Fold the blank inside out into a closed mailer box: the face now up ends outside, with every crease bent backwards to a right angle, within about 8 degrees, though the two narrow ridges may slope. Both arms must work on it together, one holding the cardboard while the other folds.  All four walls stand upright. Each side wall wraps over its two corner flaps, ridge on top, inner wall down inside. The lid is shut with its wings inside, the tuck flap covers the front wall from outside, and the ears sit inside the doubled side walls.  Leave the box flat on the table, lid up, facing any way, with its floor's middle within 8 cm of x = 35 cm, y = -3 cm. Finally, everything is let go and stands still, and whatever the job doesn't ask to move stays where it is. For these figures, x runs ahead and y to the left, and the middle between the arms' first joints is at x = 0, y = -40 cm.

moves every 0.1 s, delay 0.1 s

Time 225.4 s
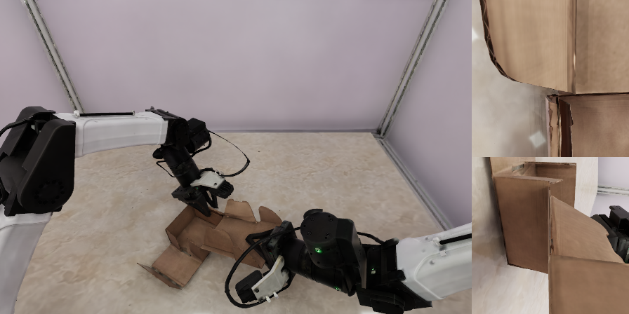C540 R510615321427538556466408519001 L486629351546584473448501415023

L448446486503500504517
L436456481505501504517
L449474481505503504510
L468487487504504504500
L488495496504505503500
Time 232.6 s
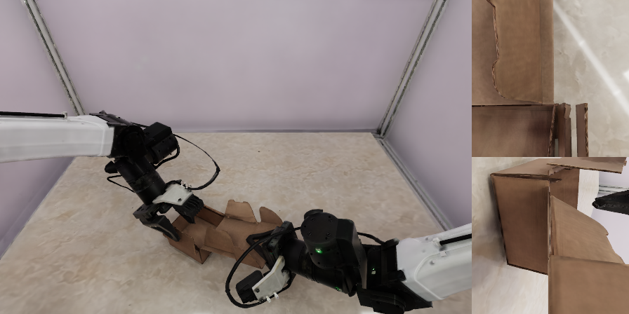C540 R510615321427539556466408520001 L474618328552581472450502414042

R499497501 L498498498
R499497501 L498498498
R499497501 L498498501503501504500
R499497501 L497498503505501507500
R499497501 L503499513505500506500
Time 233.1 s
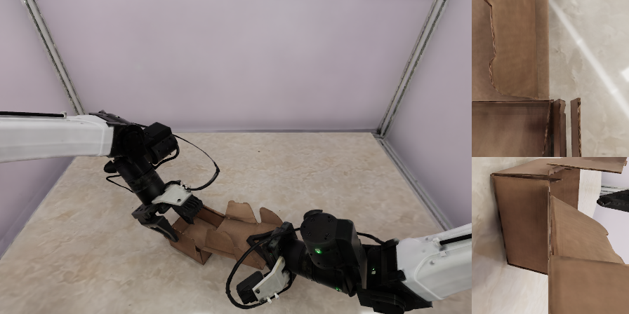C540 R510616321427539556465408519001 L473618328550582472450501414043

R499497501 L510501520504500505500
R499497501 L516504524501500503500
R499497501 L518512526498501504500
R499497500 L517519524496501505500
R499498500 L516519523496501505500
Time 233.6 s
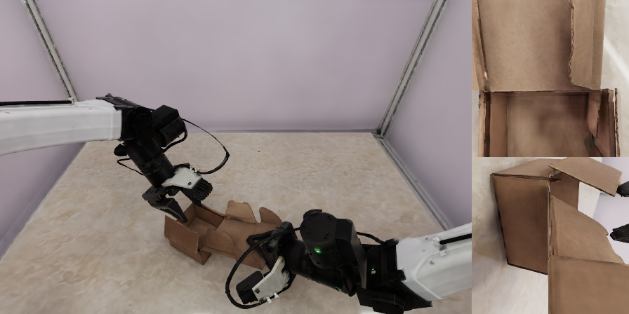C540 R510615321427540556465408519001 L477614339549584479450507414043

R499498500 L510506513496500504500
R500498501 L504495503497501503500
L489493482496501503508
L477497467496501503508
L468499455497501503514
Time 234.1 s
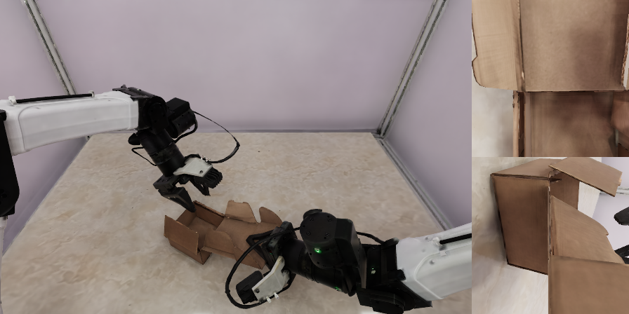C540 R510615321427539556465408519001 L480613342547585477450504414048

L466494452499501501509
L479494471502500499506
L490500488
L499507499
L500512501
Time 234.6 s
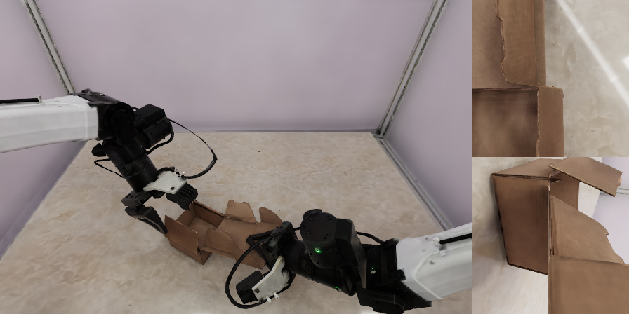C540 R510615321427539556465408519001 L471609329547585476450503414059

L500512500
L500512500
L500511500
L500509500
L500506501
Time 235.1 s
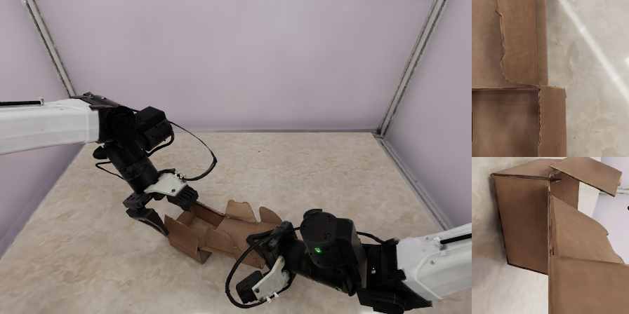C540 R510615321427539556465408519001 L471610329547585476450504414059

L500505500
L499503500
hold
hold
hold
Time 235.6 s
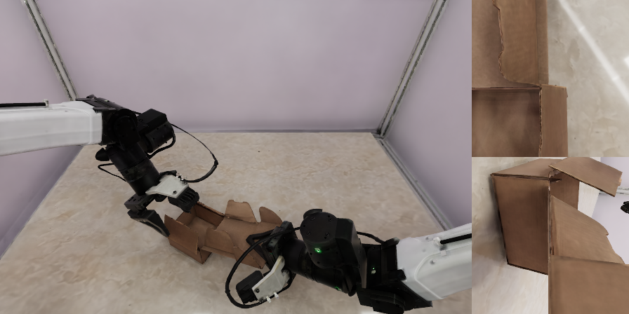C540 R510615321427539556466408519001 L471612329546585476449503414059

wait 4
R501503499502500503500 L501506498499500500492
R502506498504500505500 L502511498499500500492
R503510498505500508500 L502516498499500499487
R506520497505500506500 L504518500499500498492
R507525496505500505500 L505511502500500497495
R506521496506500507500 L506505503501500497500
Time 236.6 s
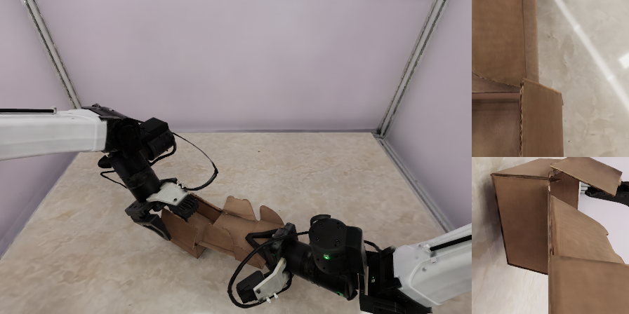C540 R510615321423529557475404515001 L470617328545585474449500414045

R505512497505501506500 L512500511501500497500
R504507498504501504500 L517500519501500497500
R503503498502501502500 L523500526
R504505498 L526497530501500497500
R505512497500501497500 L525494529501500497495
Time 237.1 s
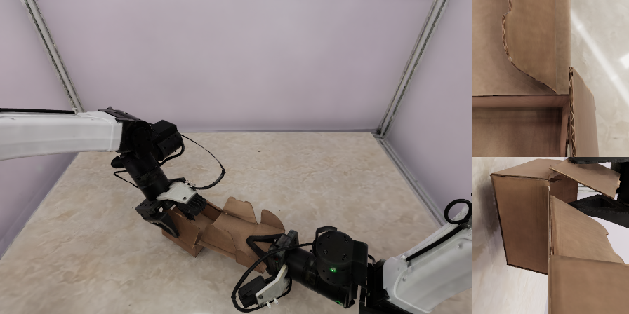C540 R510616321422520560483402510001 L473620333545585473449500414044

R504514495499499496500 L526493530502500496495
R502513493499497497500 L521499522503500496500
R501512494499497497500 L513506511502500496500
R502510497499499497500 L507505502
R502508499499500497500 L506502500
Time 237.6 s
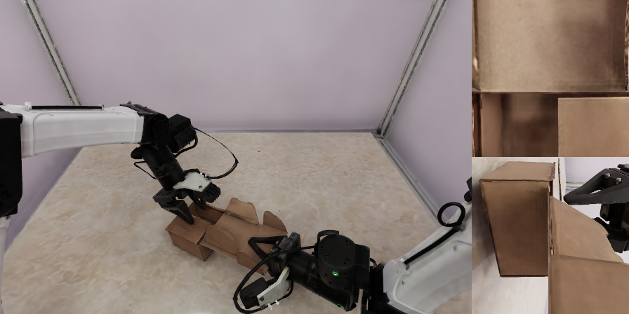C540 R511618321422520560483402510001 L479622341545585474449501414040

R501505500 L506500500
R502504501 L505499500
R502504500 L505499499
R501504501 L505499499
R502504500 L505499499
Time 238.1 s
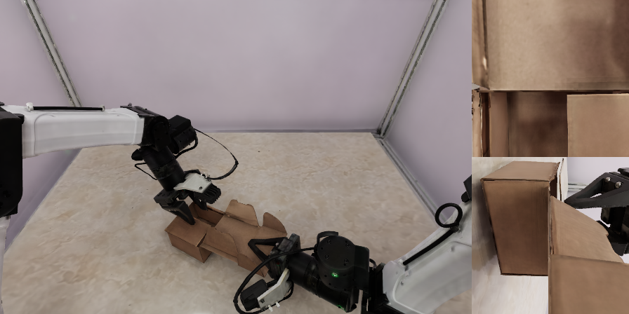C540 R511618320422520559482402510001 L479623342546585475449502414040

R501503500 L504498498
R501502500 L503498498
L503499497
L502499498
L501500498
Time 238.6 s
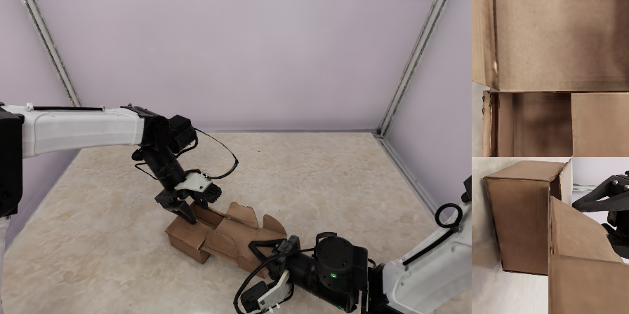C540 R511620320422522559480403511001 L480623342547585475449503414040

R500498501
R500498501
R500498501
R500498501
R500498501
R500498501
R500498501 L499502500
L499505500
L498508500
L498509501
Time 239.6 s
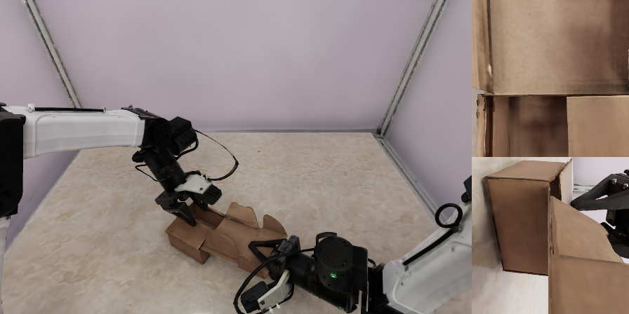C540 R511620320422523559480403511001 L480624341547584474449502414040

L498509501
L498508502
L498508502
L498507502
L498510501
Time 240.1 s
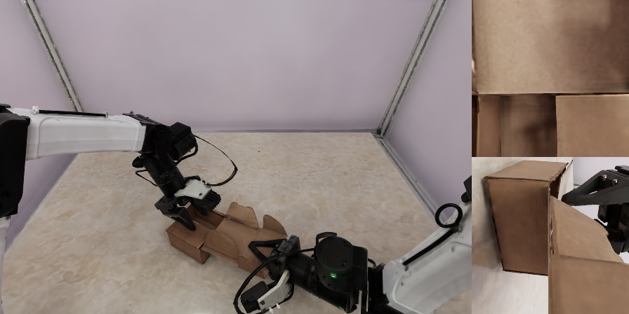C540 R511620320422523559480403511001 L479627340547584474449502414040

L497512500
L498509501
L499505502
L500482505
L500462504
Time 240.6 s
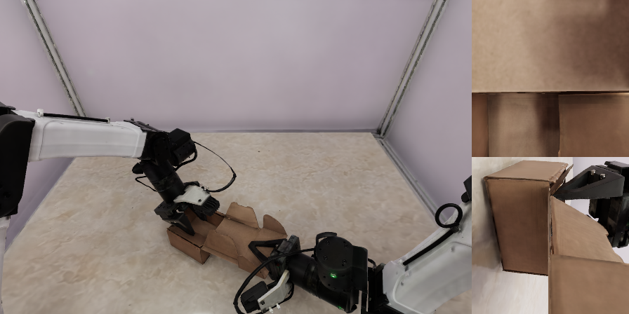C540 R511620320422523559480403511001 L479630339547584474449502414040

L495452496501500500505
L492445489502500499505
L481457469501500500518
L474467454502500500515
L478491460501500500510
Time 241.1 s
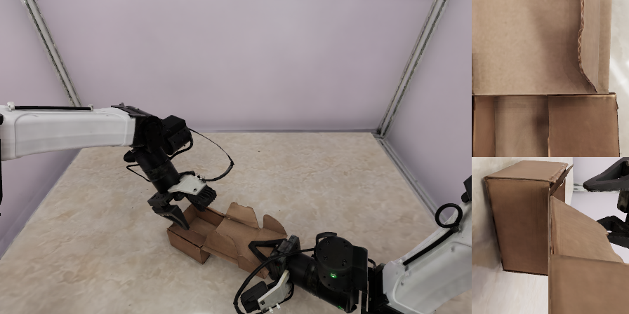C540 R512620320422523559480403511001 L476619335547584474449502414054

L489509477
L501521499503499498500
L505529505503499498500
L506527507503499499494
L507524509503500499494
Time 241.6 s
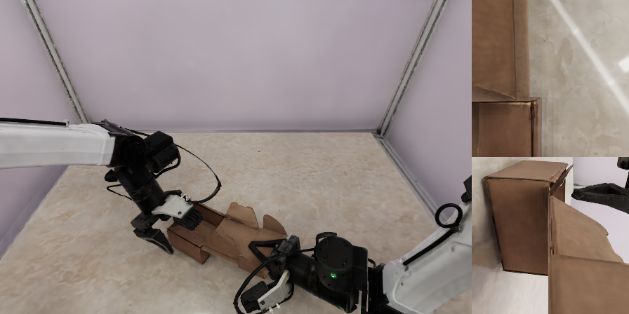C540 R512620320422523559480403511001 L472624325546584473449500414058

L509516514503500499484
L509511517503500499487
L508508516503500499486
L508504516503500498493
L506503512504500498490
